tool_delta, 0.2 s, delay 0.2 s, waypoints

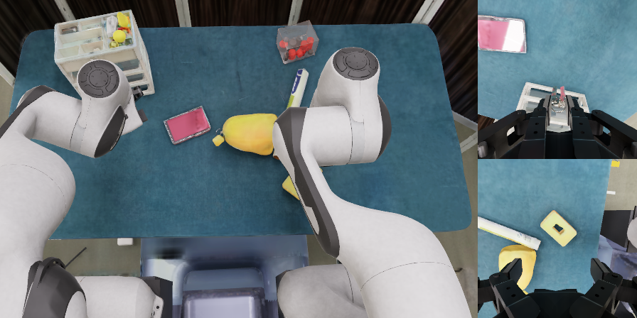R 184 873 342, 1 100 0, 9 -1 -100, 85. L -295 943 465, -17 94 30, -88 0 -48, 18. Camera 1169, 1 95 33, 100 -1 0

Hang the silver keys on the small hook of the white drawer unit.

L444517510506500516482
